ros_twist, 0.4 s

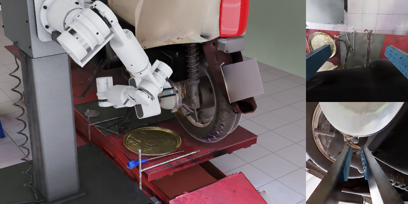R 496 -62 303, 99 11 -12, 4 53 85, 16. L 352 422 425, -3 -2 -100, -6 100 -2, 94. Camera -493 -1502 1036, 48 77 -41, 85 -53 0

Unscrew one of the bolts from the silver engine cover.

right_twist: {linear: {x: 0.014, y: 0.007, z: -0.002}, angular: {x: 0.00, y: -0.06, z: -0.03}}
right_gripper: {position: 0.016}
left_twist: {linear: {x: 0.000, y: 0.000, z: 0.000}, angular: {x: 0.00, y: 0.00, z: 0.00}}
left_gripper: {position: 0.094}
